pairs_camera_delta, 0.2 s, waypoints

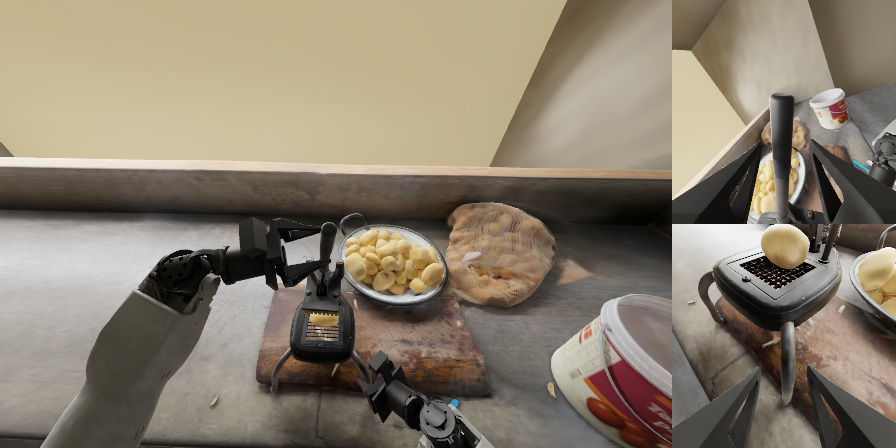R 82 400 578, -55 7 83, 74 -41 53, 53. L -27 38 372, 97 -19 15, 24 88 -40, 57. Base. Camera 810, 1 -79 -62

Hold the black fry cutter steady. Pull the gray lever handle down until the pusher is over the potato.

R: position x=-3 y=+1 z=+6 rotation rx=+0.6 ry=+0.0 rz=+0.4 grip=+1 | L: position x=+4 y=-1 z=+0 rotation rx=+0.1 ry=+0.1 rz=+0.0 grip=-1
